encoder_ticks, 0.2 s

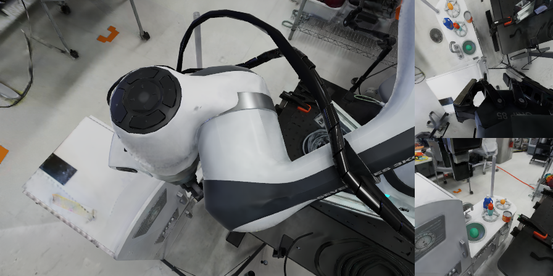R joints 17 5 23 -123 -7 126 -31, 423 338 505, 1 -6 -100, -97 25 -3, 49. Camera 296 435 1062, 22 -33 -92, -83 -56 0
2240,2109,2313,643,1970,3484,1697,49

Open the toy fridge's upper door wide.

2254,2260,2324,789,1927,3490,1574,46
